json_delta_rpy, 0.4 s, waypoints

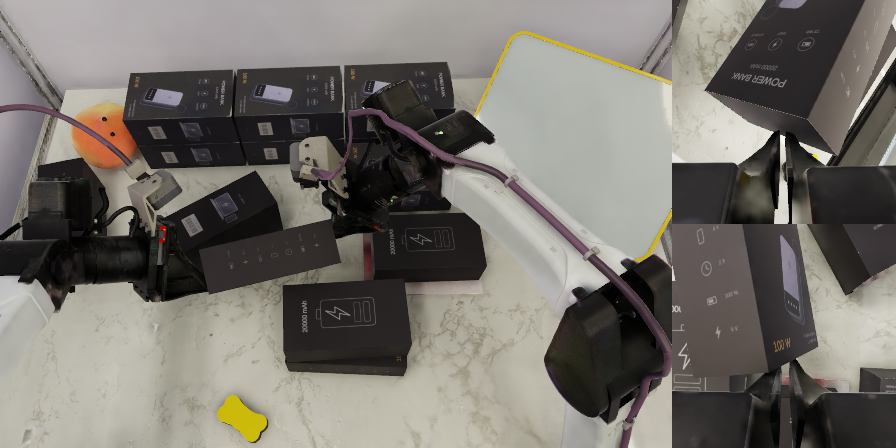R 336 8 172, -9 74 -66, 100 9 -4, 5. L 260 186 167, 31 -76 -57, -56 -63 54, 3. Camera -14 -11 850, 46 2 -89, 1 -100 -2

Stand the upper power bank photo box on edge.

{"right": {"position": {"x": -10.6, "y": 49.9, "z": -30.0}, "rotation": {"roll": 0.6, "pitch": 20.3, "yaw": 0.5}}, "left": {"position": {"x": 30.0, "y": 0.4, "z": -20.0}, "rotation": {"roll": -10.7, "pitch": 7.8, "yaw": 10.7}}}
